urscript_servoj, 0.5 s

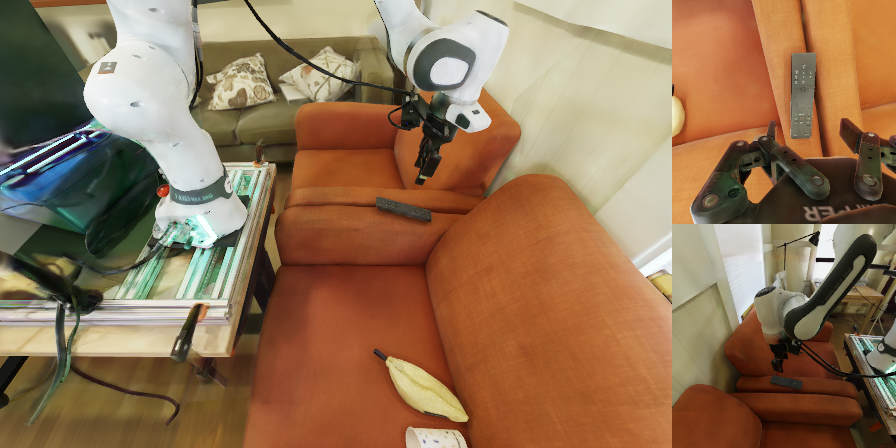R joints 8 23 4 -121 0 135 23, 514 120 361, -19 0 -98, 17 99 -3, 74. Camera 314 -474 816, -3 68 -74, 100 1 -3
servoj([0.1403, 0.4024, 0.0699, -2.1157, -0.0003, 2.3529, 0.3977])
rq_move(41)

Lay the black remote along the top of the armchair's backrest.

servoj([0.1646, 0.5087, 0.0612, -2.0779, -0.0211, 2.4234, 0.4362])
rq_move(42)
